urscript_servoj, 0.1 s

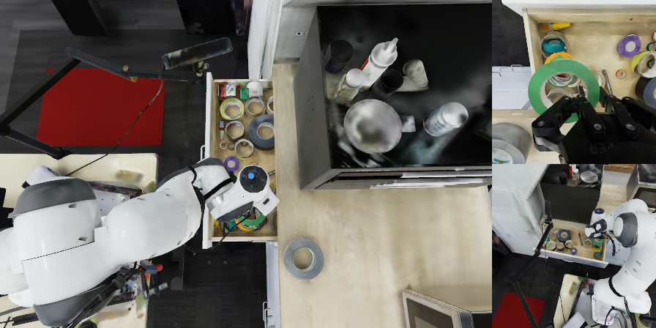R joints -5 24 20 -131 -20 154 32, 499 157 56, 0 0 -100, 1 100 0, 26. Camera 481 37 1091, 0 22 -97, 100 -1 0
servoj([-0.0837, 0.4239, 0.3526, -2.2903, -0.3566, 2.6792, 0.5658])
rq_move(176)

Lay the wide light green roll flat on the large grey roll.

servoj([-0.1325, 0.4188, 0.3640, -2.2409, -0.3220, 2.6222, 0.4862])
rq_move(254)
